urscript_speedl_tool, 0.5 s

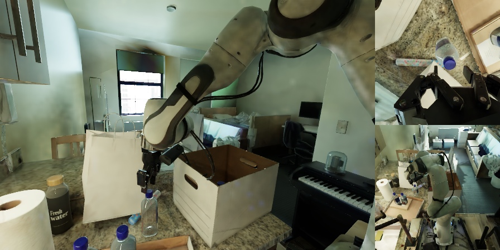R -143 357 570, -12 99 5, -30 1 -95, 60. Camera 558, 0 19 98, 100 -3 0

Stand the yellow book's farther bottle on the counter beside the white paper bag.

speedl(in_tool([0.048, -0.001, -0.117, 0.00, 0.00, 0.00]), a=5)
rq_move(81)
